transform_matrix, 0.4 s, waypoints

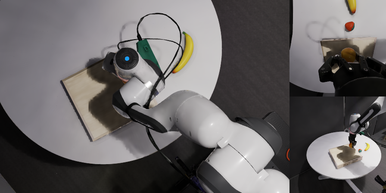R 666 35 116, 1 0 -100, -96 29 -1, 53. Camera 458 139 1480, 8 -7 -99, -65 -76 0
matrix: -0.292 -0.956 0.012 0.666 -0.956 0.292 0.001 0.035 -0.004 -0.011 -1.000 0.116; gripper: 0.053

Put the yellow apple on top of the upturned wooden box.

matrix: -0.289 -0.957 0.004 0.708 -0.957 0.289 -0.004 0.060 0.002 -0.005 -1.000 0.101; gripper: 0.012
